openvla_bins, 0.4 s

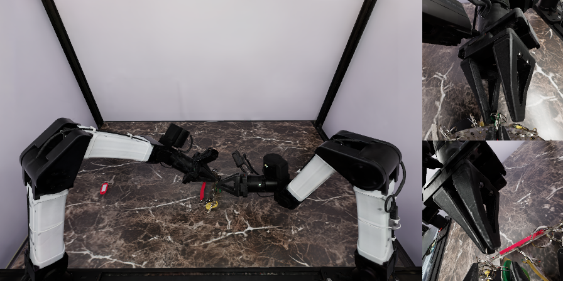R 34 148 714, -98 5 21, 21 -2 98, 32. L 4 129 714, 85 49 21, -17 63 -76, 2. Camera 656, 0 -76 -65

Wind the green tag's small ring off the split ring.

127 128 131 128 128 128 86 128 128 128 128 128 128 0
